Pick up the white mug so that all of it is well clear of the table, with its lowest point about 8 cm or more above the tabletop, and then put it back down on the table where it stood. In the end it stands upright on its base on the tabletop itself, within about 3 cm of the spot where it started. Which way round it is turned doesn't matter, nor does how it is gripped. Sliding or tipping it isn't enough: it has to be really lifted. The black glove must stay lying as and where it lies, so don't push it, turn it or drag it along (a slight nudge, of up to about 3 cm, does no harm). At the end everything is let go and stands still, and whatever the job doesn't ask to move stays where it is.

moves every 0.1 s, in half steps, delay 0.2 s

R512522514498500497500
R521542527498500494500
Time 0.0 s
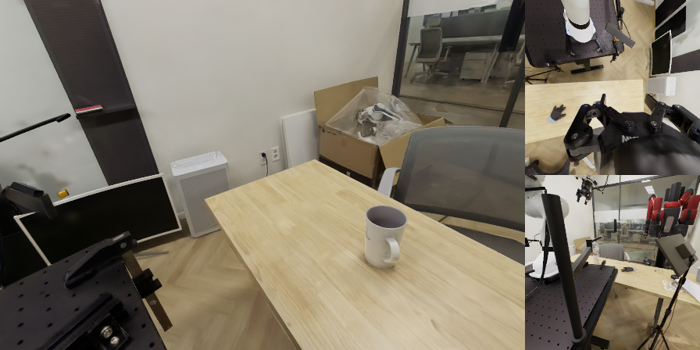C528 R512463328463592513459472587084e439399253

R533564540496500491493
R535580546493498490493
R538584547492498489495
R529562534493498490500
R529560531493500490495
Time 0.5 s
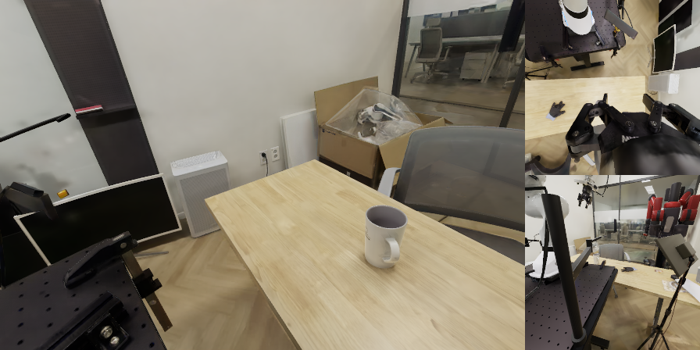C528 R516471334466593512459474587077e442399256

R533560533494500487495
R536568538492502486500
R525554529492502489500
R526558530493502490500
R530564533494500487500
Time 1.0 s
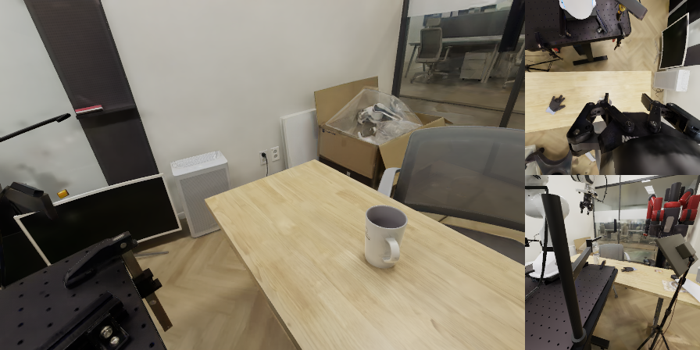C528 R522484341471595509457479587072e448399262

R535572539492500486500
R525556529493500490500
R526560530493502490491
R530562533494502487491
R536570538492502486494
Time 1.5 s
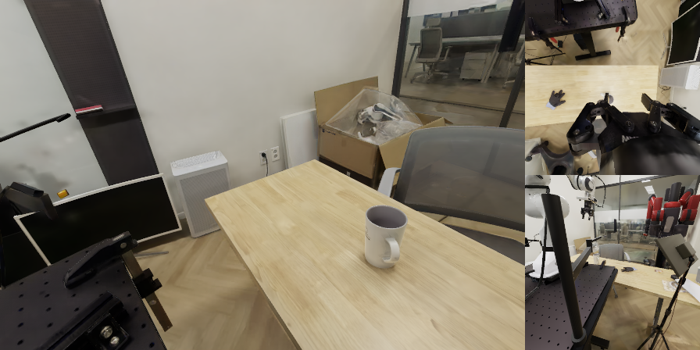C528 R527495347476597506455484588071e453400268

R526554530495500489500
R527560532493500490496
R531562534495502489495
R538570540494502487495
R530554533495502489500
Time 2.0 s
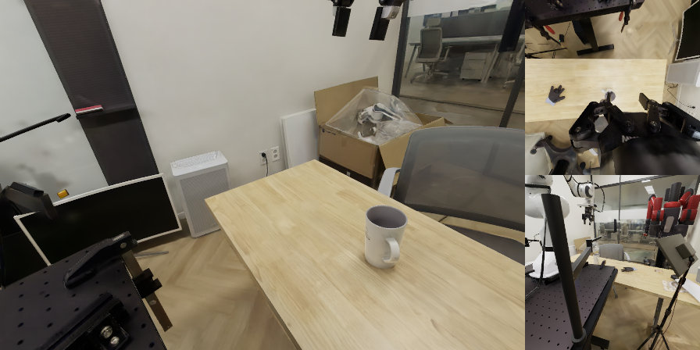C528 R531506352481598504454488588063e458402273

R531558534493500490495
R534562537494500487495
R539570541494500487500
R530554535495500489500
R530560535495502489500
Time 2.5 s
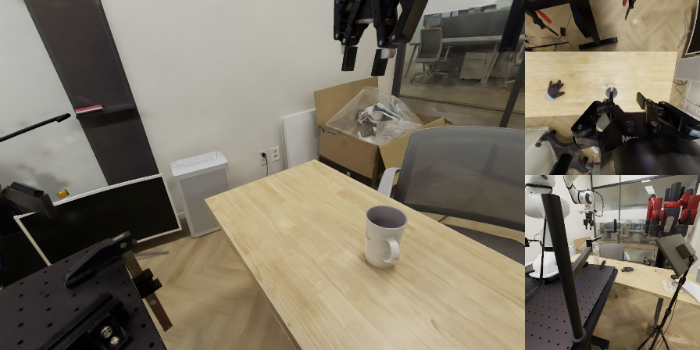C528 R535518358487599501454493589053e464406280

R533564536494502487500
R536574538494502487500
R529556531495500489500
R529562531495500489491
R532566531495500489491
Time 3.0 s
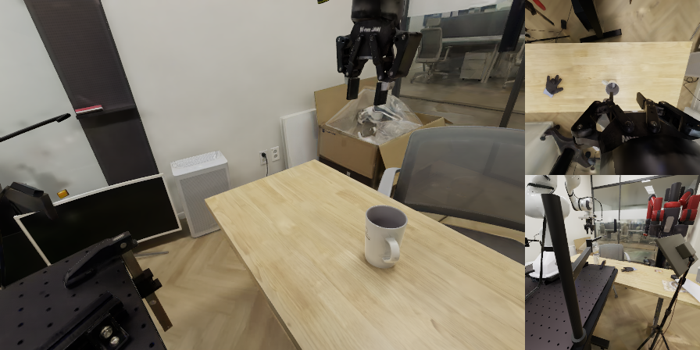C528 R540532364494600498454499589053e470411288

R536576533494502487494
R531560527495502489500
R531566527496502491500
R531570527496500491500
R534580527496500491500
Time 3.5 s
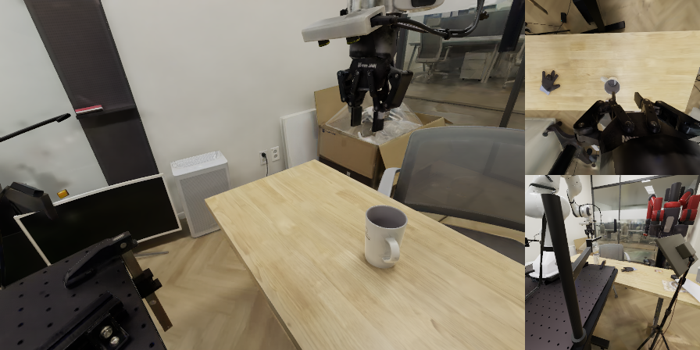C528 R543545368499600495454503589044e475418296

R528562522497500492500
R528568522498502494500
R527566520
R525564519
R524560517
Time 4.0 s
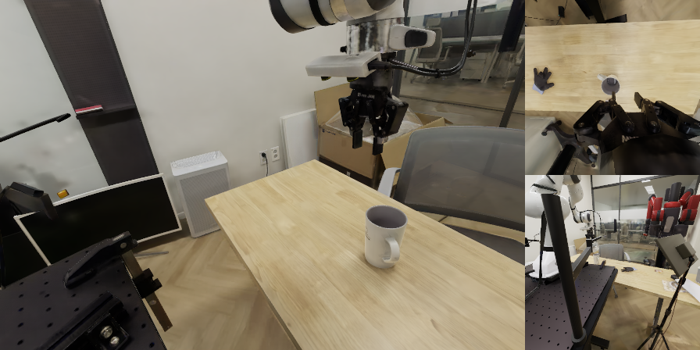C528 R546559372501600495454505588044e480426302

R520542515
R519534513
R517528510
R514526510
R513524508
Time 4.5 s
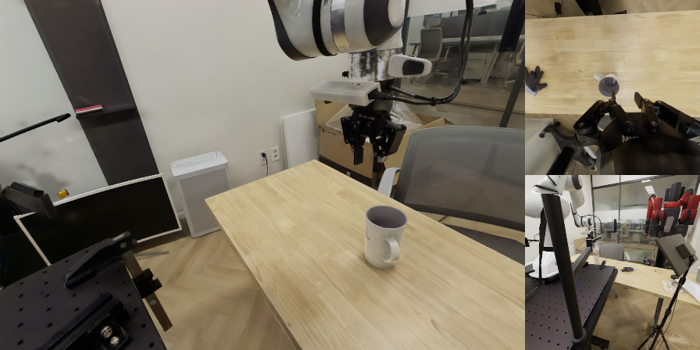C528 R548569374501600495454505589044e484433307

R513520508
R513518505
R513518505
R513518505
R512514506
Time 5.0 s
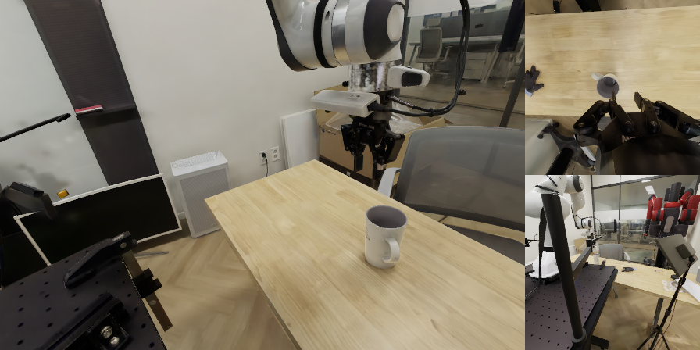C528 R548573374501600495454505589044e485435308

R511508505
R511502505
R510498503
R510498503
R510498503
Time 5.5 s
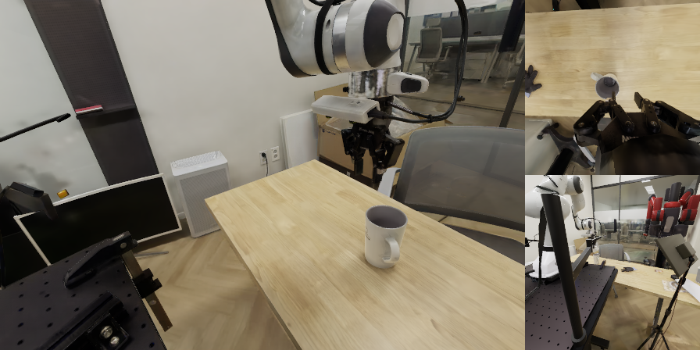C528 R549576375501600495454505589044e486437309

R508498501
R506500501
hold
hold
hold
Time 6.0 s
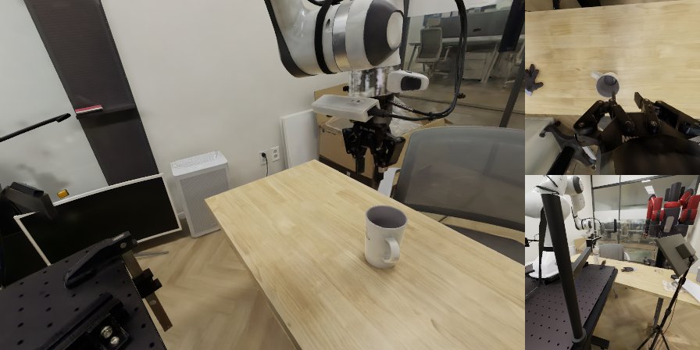C528 R550575375503600494454507589044e485438310

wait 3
R506528498
R512556496
R515582494
R515596494
R513574498
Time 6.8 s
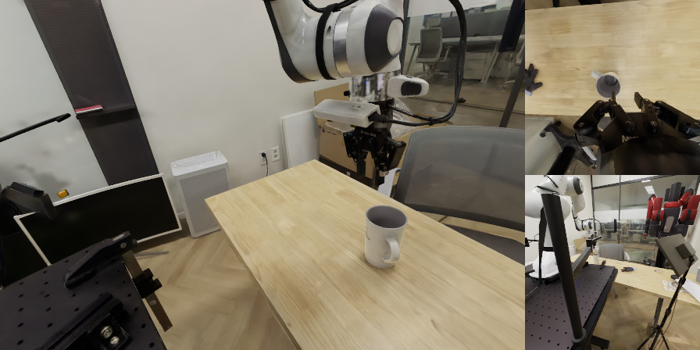C528 R551579375503600494455507589044e486440311

R512564499
R511552502
R511544502
R510540500
R507536500
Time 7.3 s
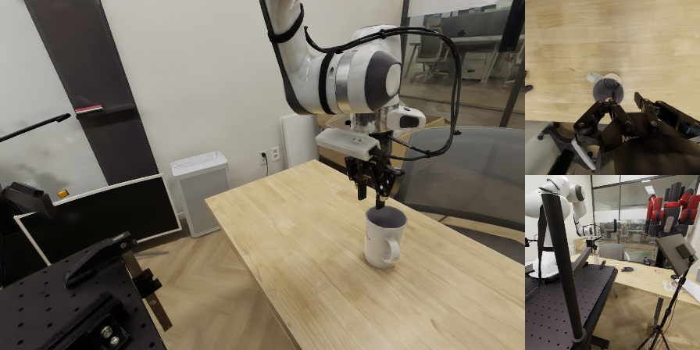C528 R552592373504600493455508589044e489449314

R507530500
R506526501
R506522501
R504520499
R504520499
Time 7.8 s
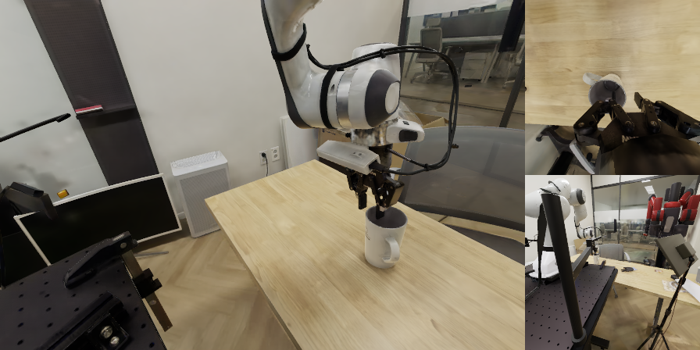C528 R552599373504600493454508589044e490454315

R504516499
R504510499
R504506499
R504502499501500502460
R503500498501500502460
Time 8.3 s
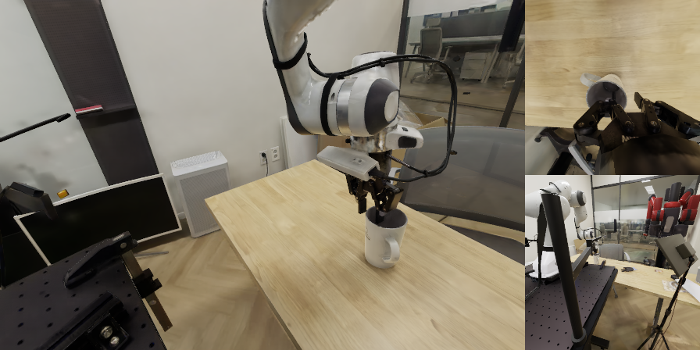C528 R552602373504600493454508589044e491457316

R502500499501500502460
R499500498501498502469
R497500500501498502477
R497500502501498502486
R497500502501498502494
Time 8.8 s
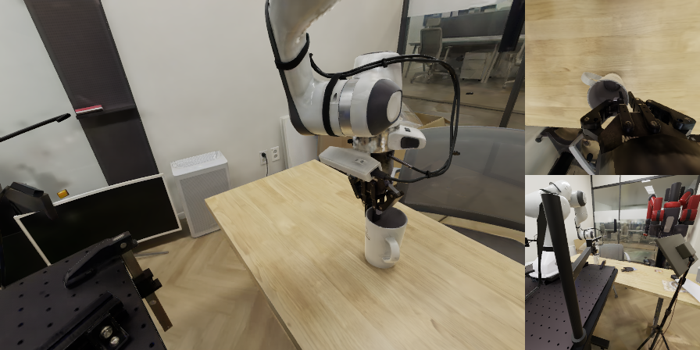C528 R553602373504600493455508589010e491457316

R497500502501498502495
R497500502501500502495
R497500502
R496500501
R496500501
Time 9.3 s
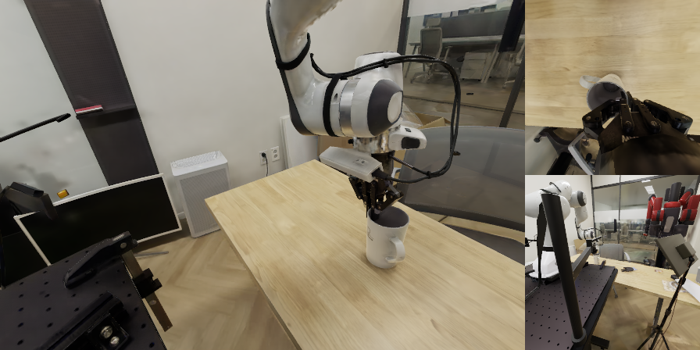C528 R554602373504600494454507589006e492457315

R496500501
R496500501
R496500501
R496500501
R496500501
R496500501
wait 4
R499478498
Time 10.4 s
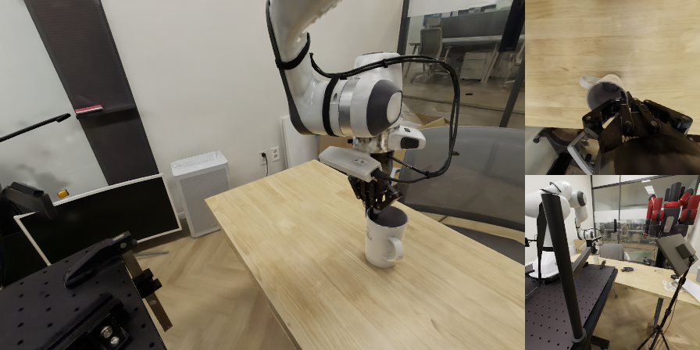C528 R553602373503600494454507589006e492457315

R499456498
R500418497
R501380494
R503354490
R500342486
R495362482
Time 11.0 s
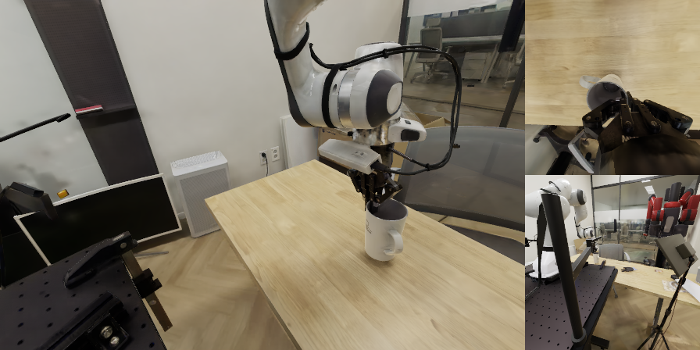C528 R553596375503600495455506589006e491453314

R491388480
R489426478
R491454480
R495470482
R498474484
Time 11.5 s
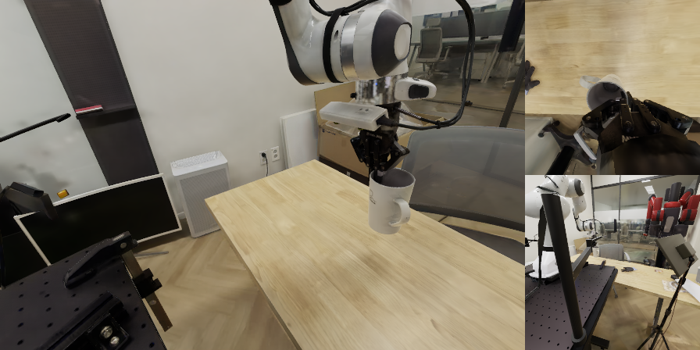C528 R553578375503600495455505589006e487441310

R502472489
R503472490
R504476492
R504486492
R503496493
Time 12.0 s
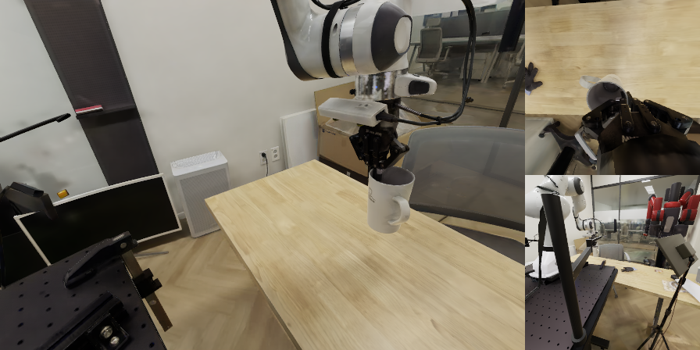C528 R553576374502600495455506589006e487439310

R500504497
R500506500
R502506503
R503504505
R505504504
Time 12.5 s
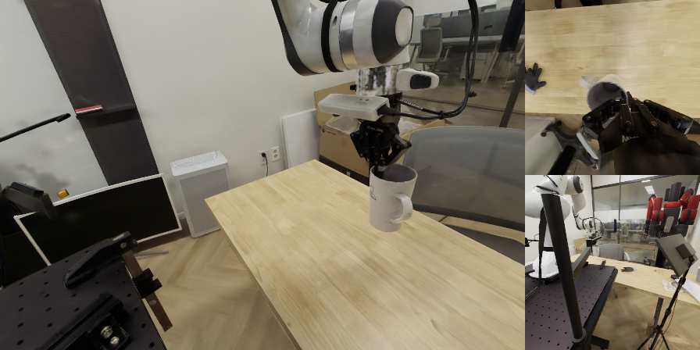C528 R552574373503600494454507589006e486437309

R505504504
R505504504
R505504504
R505504504
R505504504
R505504504
R505504504
R505504504
R505504504
R504502502
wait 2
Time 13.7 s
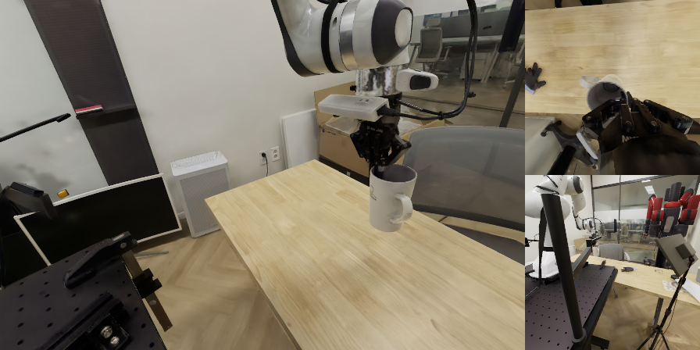C528 R553575373503600494454507589006e486438309

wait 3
R500528500
R500558500
R500586500
R500598500
R504596502
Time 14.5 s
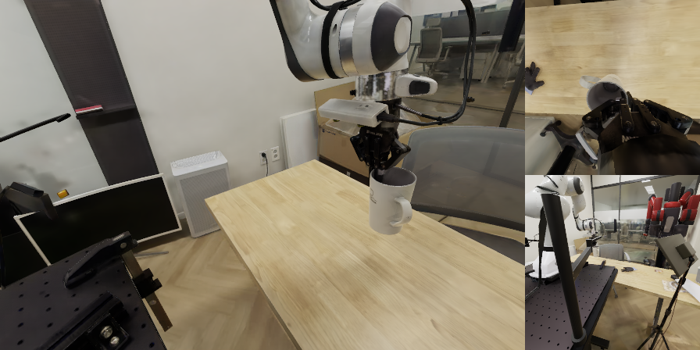C528 R553578373503600494454507589006e487440310

R505570504
R506554505
R506540505
R506534505
R505532504
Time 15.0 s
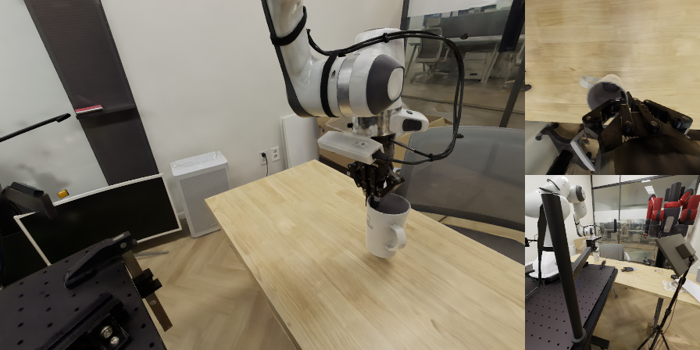C528 R552594373503600493454507588006e490450314

R504528502
R501526502
R501522502
R501522502
R501520502
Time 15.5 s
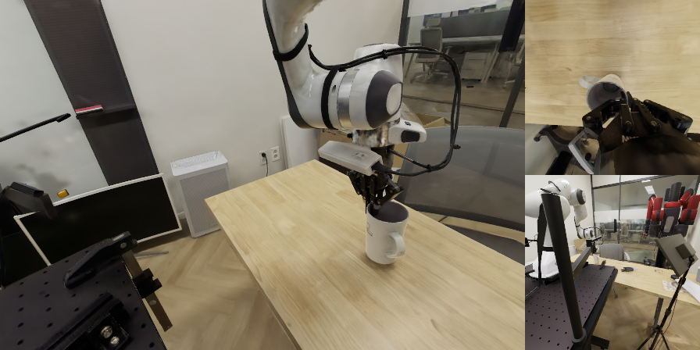C528 R553599373503600494453507588006e491454315

R501518502
R500512500
R500508500
hold
hold
